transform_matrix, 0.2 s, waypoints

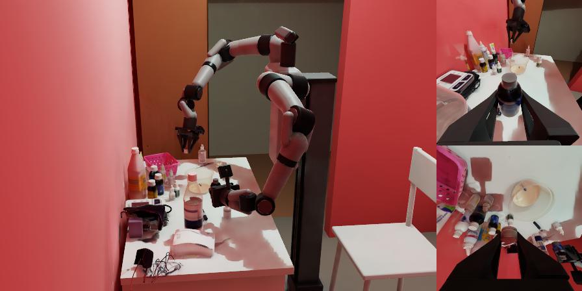R 389 -40 166, 16 31 -94, -86 51 2, 27. L 293 273 126, 35 -92 -16, -94 -35 0, 38. Camera 425 1803 857, -9 -94 -34, -100 9 0
right matrix: -0.488 -0.858 0.160 0.389 -0.801 0.513 0.310 -0.040 -0.348 0.023 -0.937 0.166; gripper: 0.027
left matrix: 0.052 -0.936 0.347 0.293 -0.149 -0.351 -0.924 0.273 0.987 -0.004 -0.158 0.126; gripper: 0.038

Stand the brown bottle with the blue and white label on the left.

right matrix: -0.577 -0.792 0.198 0.413 -0.742 0.610 0.279 -0.070 -0.341 0.014 -0.940 0.155; gripper: 0.016
left matrix: 0.063 -0.910 0.409 0.294 -0.144 -0.414 -0.899 0.292 0.987 -0.002 -0.158 0.105; gripper: 0.022
